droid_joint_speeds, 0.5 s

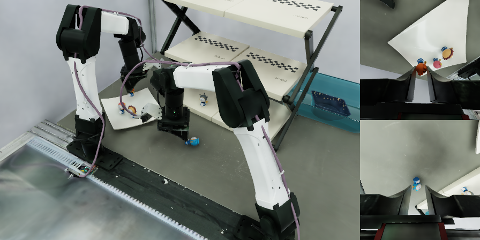R joints 67 126 103 -61 3 -51, 202 75 53, 7 8 -99, 88 46 10, 41. L joints 11 97 73 -64 10 72, 291 368 87, 5 -16 -99, -87 -49 4, 29. Camera -395 -261 700, 65 38 -65, 51 -86 0

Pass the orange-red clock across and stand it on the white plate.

[-0.01, 0.11, 0.15, -0.12, -0.02, -0.05, 0.52, 0.00, 0.02, -0.08, 0.09, 0.00, 0.00, 0.86]
